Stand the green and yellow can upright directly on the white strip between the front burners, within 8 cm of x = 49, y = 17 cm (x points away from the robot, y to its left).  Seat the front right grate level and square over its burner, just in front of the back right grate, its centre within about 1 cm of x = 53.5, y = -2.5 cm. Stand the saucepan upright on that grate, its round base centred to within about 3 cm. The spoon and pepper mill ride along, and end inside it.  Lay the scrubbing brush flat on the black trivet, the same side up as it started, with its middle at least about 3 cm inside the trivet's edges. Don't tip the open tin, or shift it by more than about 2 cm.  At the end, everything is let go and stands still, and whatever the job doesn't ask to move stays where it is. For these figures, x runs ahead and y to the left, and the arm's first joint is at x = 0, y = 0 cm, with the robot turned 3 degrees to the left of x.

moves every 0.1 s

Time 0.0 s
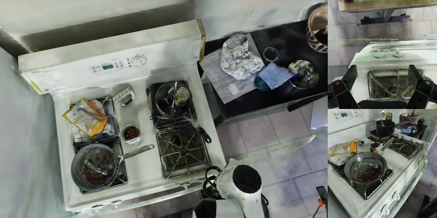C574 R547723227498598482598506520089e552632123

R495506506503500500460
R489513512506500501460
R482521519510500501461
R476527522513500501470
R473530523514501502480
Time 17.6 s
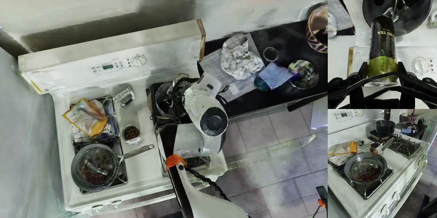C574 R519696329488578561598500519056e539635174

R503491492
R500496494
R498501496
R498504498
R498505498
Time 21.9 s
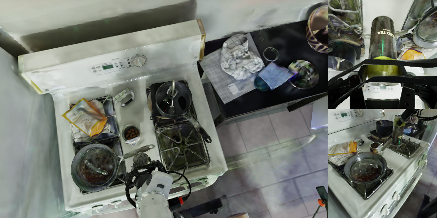C574 R479708256478580557593500536056e550632123

R492533483
R495537489
R498539495
R499537501
R500528507
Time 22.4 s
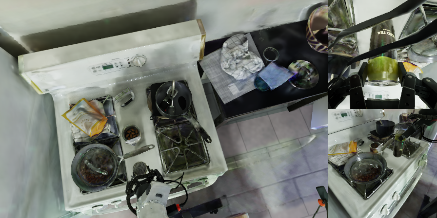C574 R477722249477579557593500538056e548632122

R500524510
R500519511
R499517511
R499512511
R499510511
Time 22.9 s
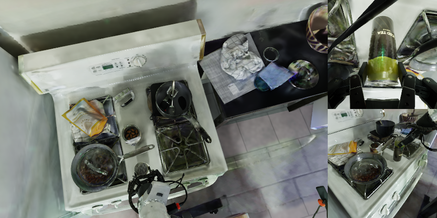C574 R477731249477579557593500538056e544630127

R499508511
R499508511
R499506510
R499505510
R499505510
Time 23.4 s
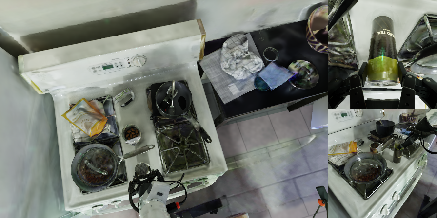C574 R477735249477579557593500538056e541630129

R499504510
R500504510
R500504510
R500504509
R500504509
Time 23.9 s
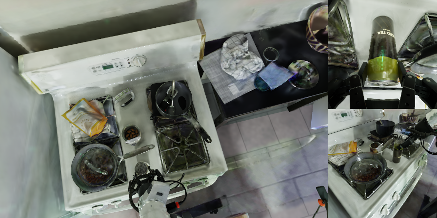C574 R477735249477578558593500538056e540630130

R500504508
R500504508499502500533
R500504508499502500533
R500504508499501500533
R499503507499501500525
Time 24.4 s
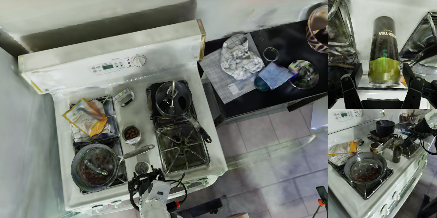C574 R478736250477578558593500536073e539630130

R498501505499500500515
R498500503499500500507
hold
hold
hold
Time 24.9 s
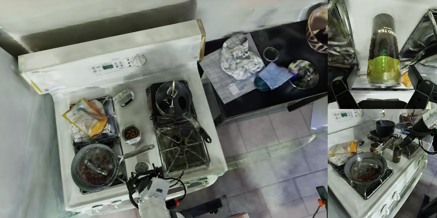C574 R477736252477579557593501536089e539630133

R501500498
R501500498
R501500498
R501500498
R501500498
R501500498
R501500498
R501499498
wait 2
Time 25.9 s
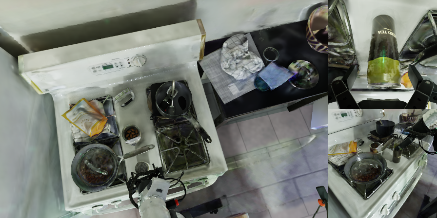C574 R477736251477579557593501536089e539630133

hold
hold
hold
hold
hold
